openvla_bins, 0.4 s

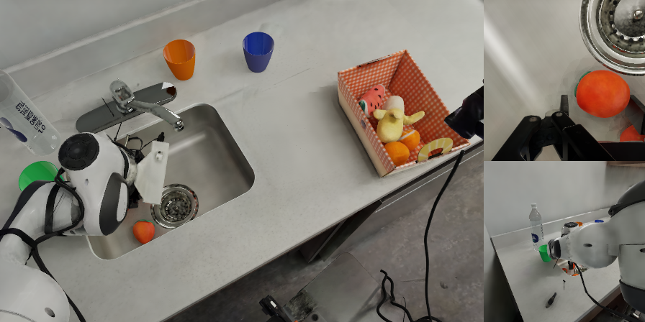R -255 61 955, 5 22 97, -11 97 -22, 61. Camera 769, 0 -44 -90

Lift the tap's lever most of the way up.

127 125 111 128 128 128 178
